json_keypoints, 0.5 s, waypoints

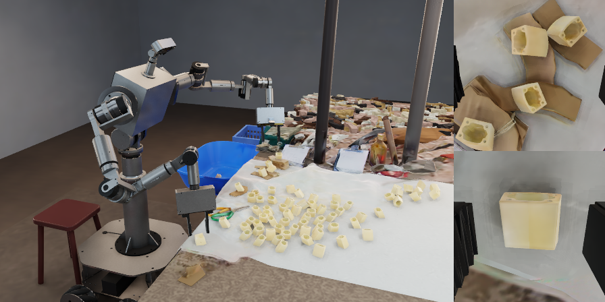R 403 -437 46, 12 -11 -99, 85 53 5, 55. L 482 317 179, 17 -36 -92, -90 -43 1, 72. Camera 967 -1676 858, -32 88 -34, 94 34 0
{"right": {"points": [387.9, -423.2, 164.5, 370.7, -456.5, 44.4, 434.5, -416.9, 47.9]}, "left": {"points": [461.9, 360.9, 288.5, 440.4, 297.7, 178.8, 523.3, 336.8, 178.3]}}

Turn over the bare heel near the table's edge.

{"right": {"points": [351.1, -345.3, 134.4, 362.4, -434.5, 46.4, 426.3, -393.8, 46.0]}, "left": {"points": [462.9, 364.4, 287.8, 441.8, 300.6, 178.2, 525.1, 339.6, 178.1]}}
